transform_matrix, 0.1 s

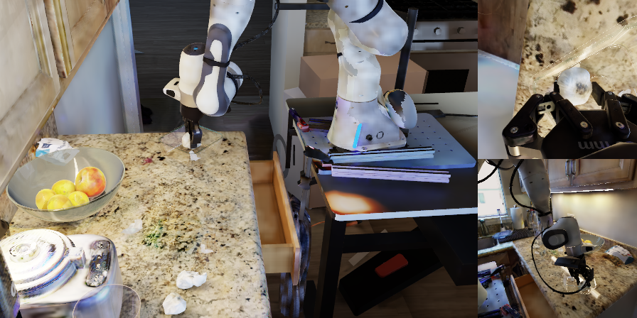R 465 -166 34, 8 -29 -96, -22 93 -30, 55. Camera 468 1233 796, -10 -85 -51, -99 11 0
matrix: -0.973 -0.216 0.076 0.465 -0.229 0.931 -0.285 -0.166 -0.009 -0.295 -0.955 0.034; gripper: 0.055

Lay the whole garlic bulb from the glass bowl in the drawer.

matrix: -0.975 -0.210 0.070 0.459 -0.221 0.932 -0.286 -0.152 -0.005 -0.295 -0.956 0.077; gripper: 0.015
